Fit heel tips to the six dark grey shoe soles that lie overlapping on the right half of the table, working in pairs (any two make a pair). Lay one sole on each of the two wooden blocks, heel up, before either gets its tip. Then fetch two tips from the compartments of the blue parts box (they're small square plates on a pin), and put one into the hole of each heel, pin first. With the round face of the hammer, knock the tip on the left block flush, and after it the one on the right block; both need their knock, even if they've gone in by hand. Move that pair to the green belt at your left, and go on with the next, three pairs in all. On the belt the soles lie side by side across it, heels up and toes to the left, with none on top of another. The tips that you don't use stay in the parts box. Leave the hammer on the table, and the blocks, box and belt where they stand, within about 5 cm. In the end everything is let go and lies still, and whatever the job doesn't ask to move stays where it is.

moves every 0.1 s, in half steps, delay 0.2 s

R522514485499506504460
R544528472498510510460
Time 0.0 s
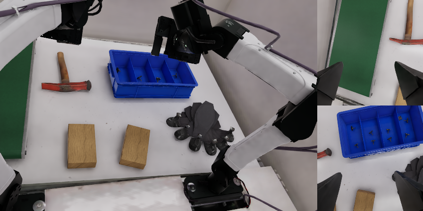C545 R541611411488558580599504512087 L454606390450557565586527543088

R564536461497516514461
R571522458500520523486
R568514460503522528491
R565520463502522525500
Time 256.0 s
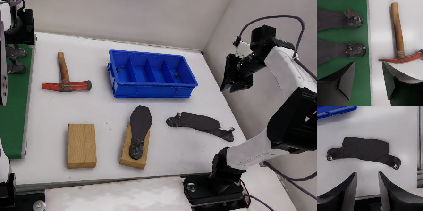C545 R604633414496588548600500509036 L436640415499569572598485515046

L581486457506544500500
L586484456506548500500
L588482456507548498500
L579488458507544498500
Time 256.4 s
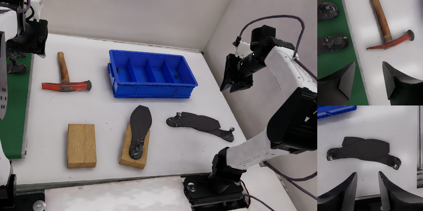C545 R604633414496588548600500509036 L448639409514569571599485495046

L585490452505546497500
L587488450505548497500
L577488456505544497500
L583488451505546497500
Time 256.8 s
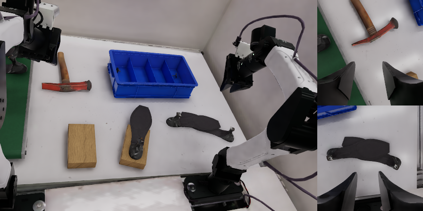C545 R604633414496588548600500509036 L460640404527569567596485477046

L585490450505548497500
L578492452505544497500
L583492449505546497500
L584492445503548495500
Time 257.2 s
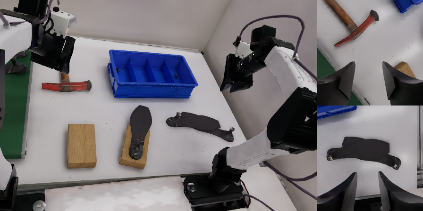C545 R604633414496588548600500509036 L470639399538569562591485461046

L575492449503544495500
L580492446503546495500
L582494445503546495500
L575494447503544495500
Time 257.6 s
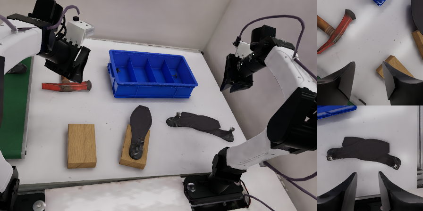C545 R604633414496588548600500509036 L480640394549569554582485445046

L580492444503546495500
L578492444503546495500
L571492448501542494500
L576492445502544492500
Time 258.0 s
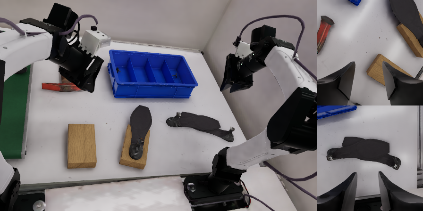C545 R604633414496588548600500509036 L493640387559569542568485428046

L578492446502546492500
L573492450502542492500
L577492448500544494500
L579494450500546494500
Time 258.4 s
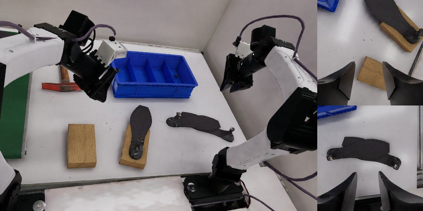C545 R604633414496588548600500509036 L504641380566569530554485417046

L573492457500542494500
L577488456500544492500
L578486454500546492500
L571486458500542492500
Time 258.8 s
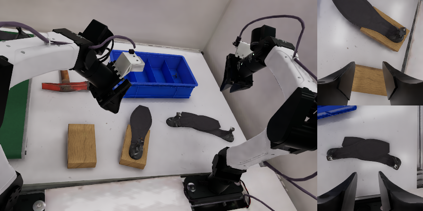C545 R604633414496588548600500509036 L513642375569570519540485410046

L576488451500544492500
L577488450500546492500
L570488454500542492500
L565490457498546491500
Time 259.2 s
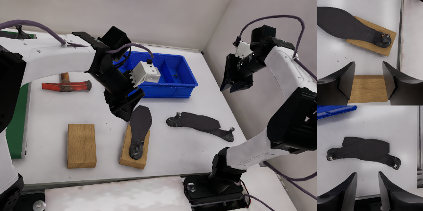C545 R604633414496588548600500509036 L524642370571570506522485404046

L554494458496550491500
L546506464496542491500
L538516464496532491500
L525522465496520493500
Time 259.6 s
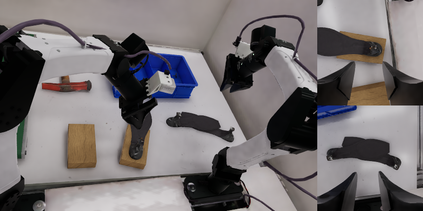C545 R604633414496588548600500509036 L533643366571570492503485401046

L522520472496514491500
L519522476496512491500
L519520482496510491500
L519516482496508491500
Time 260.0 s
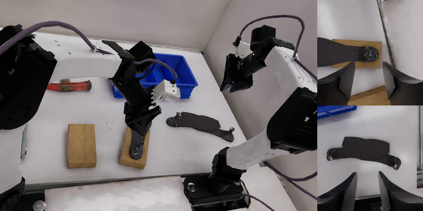C545 R604633414496588548600500509036 L536647363570570488498485401046

L519512484496508491500
L517514482496508491500
L517512484496506493500
L512510485496506493500
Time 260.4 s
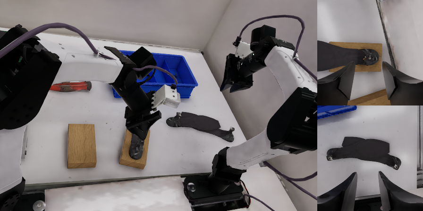C545 R604633414496588548600500509036 L537650363571569487496486401046

L512504486496506493500
L507502487493504494500
L505500487493504494500
L506502485493504494500
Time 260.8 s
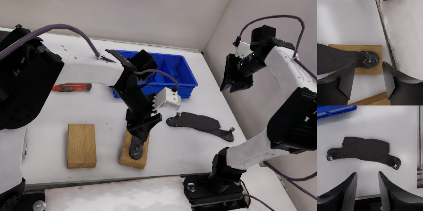C545 R604633414496588548600500509036 L538651362571569487495486401046

L506500485493504494500
L505500487493504494500
L505496489495504495500
L504496493
L501498496
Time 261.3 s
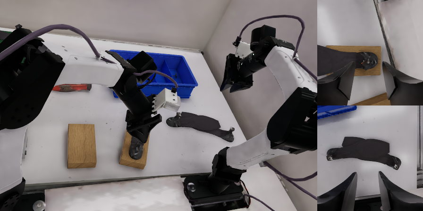C545 R604633414496588548600500509036 L539651361572568485494485401046

hold
hold
hold
hold
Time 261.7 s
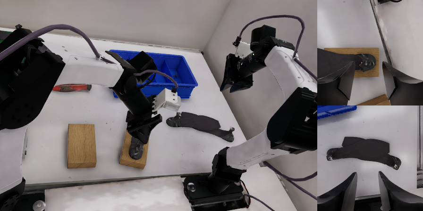C545 R604633414496588548600500509036 L539651360573567484493483402046

L498520501
L498534501
L498544501
L501534504
L504526509
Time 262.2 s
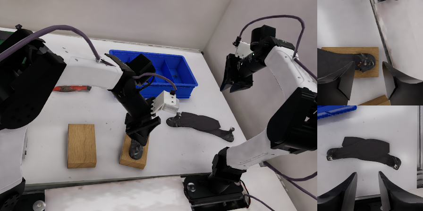C545 R604633414496588548600500509036 L538656359572567483493482402046

L504518509
L504520509
L502522507
L502522507
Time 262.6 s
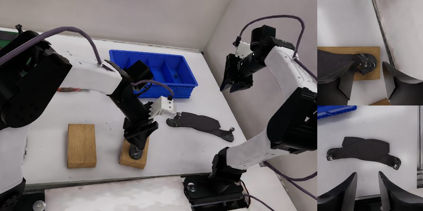C545 R604633414496588548600500509036 L538658360572567483493483402046

L500520506
L500516506
L500510506
L500506506
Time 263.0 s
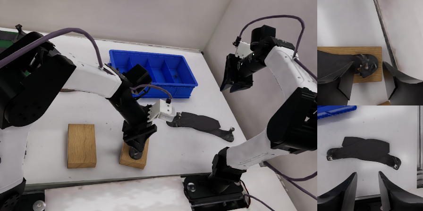C545 R604633414496588548600500509036 L539661360572567483493483402046

L500504506
L501504504
L499504504
L499504504
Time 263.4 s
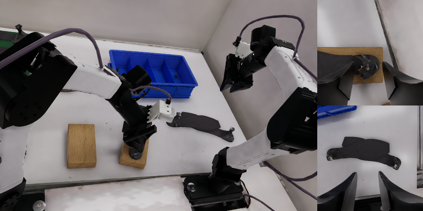C545 R604633414496588548600500509036 L539662360573566484493484402046

L499504504
L499502504
hold
hold
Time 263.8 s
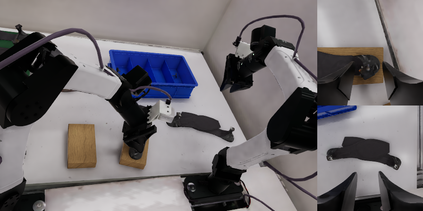C545 R604633414496588548600500509036 L539662360573567483493483402046

hold
R490504498499514504500 L500500502502500500460
R479510495497530505500 L500500502500502500460
R471514491494544507500 L500472502500502500467
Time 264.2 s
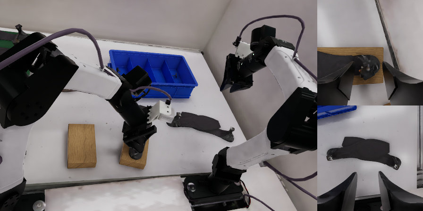C545 R604633414496588548600501508036 L539662360573567483493483402034

R466518487494554509500 L500444502500500500481
R474518487494554509500 L498414500502502500481
R483518487494554507500 L498390501502502499481
R486516488495550505500 L491376502
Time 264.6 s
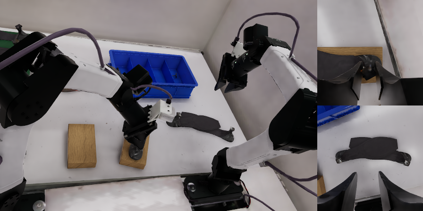C545 R598634413500589547599505491036 L539660360572567482493482402020

R495516488495538503500 L490396498
R491518485493540504500 L465414501502494499490
R488522482493546504500 L438430507502488500490
R487520484493540502500 L440442509500488500490
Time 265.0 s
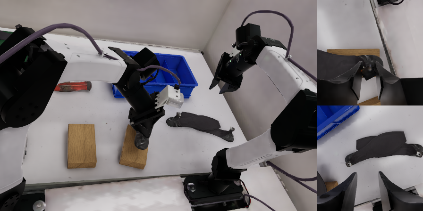C545 R595635413505589546596509473036 L540647361572567483493483402020

R484524481491544504500 L443446514505476497490
R484526481491550504500 L449456512505466497490
R480528480492556506500 L436466517505454497490
R476530479492560506500 L417474533504444499490
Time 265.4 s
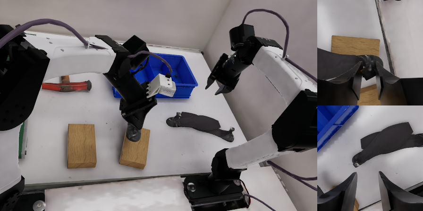C545 R591636412508590544589513456036 L531642363573567489502481402020

R481528479494562507500 L409478547506440500490
R483528479494564507500 L408480553508440500490
R494524482495550503500 L434482541508456500490
R496524483496550501500 L434482539508456500490
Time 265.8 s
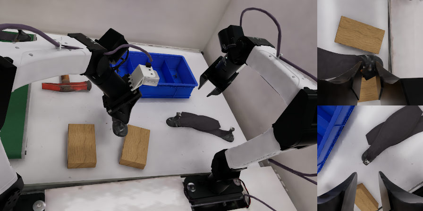C545 R584639410513591539573518434036 L516641367573567510530481407020

R496524484496550501500 L429484542508454500490
R500522485496542499500 L435486535508460502490
R500524484496546499500 L428484539508456502490
R503526482496550499500 L426482541508456500490
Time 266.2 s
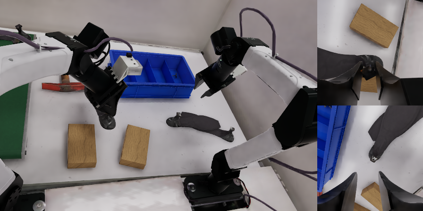C545 R581640409515592537560521423036 L507641371570568522546480413020

R504524483497542497500 L434486533508460500490
R504526483497544497500 L425486536508456502490
R506526485499548498500 L424484538510454502490
R508522485499540496500 L435484535510462502490
